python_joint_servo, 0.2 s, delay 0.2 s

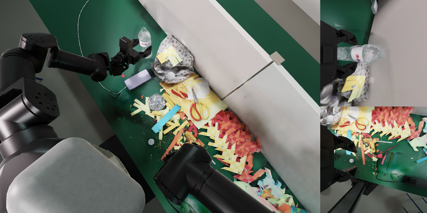R joints -113 -25 112 -134 81 -69 9, 246 -88 194, 0 0 -100, -97 -22 0, 56. L joints -14 70 -61 -91 77 -32 36, 502 501 107, 88 31 -35, 33 -94 0, 64. Camera 233 -11 940, 14 19 -97, 81 -58 0
right.servo_j([-1.967, -0.439, 1.961, -2.344, 1.409, -1.201, 0.149])
right.gripper.move(0.056)
left.servo_j([-0.252, 1.218, -1.071, -1.590, 1.349, -0.550, 0.633])
left.gripper.move(0.064)

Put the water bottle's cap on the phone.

right.servo_j([-1.968, -0.438, 1.961, -2.344, 1.411, -1.200, 0.148])
left.servo_j([-0.251, 1.218, -1.071, -1.593, 1.343, -0.551, 0.639])
left.gripper.move(0.092)
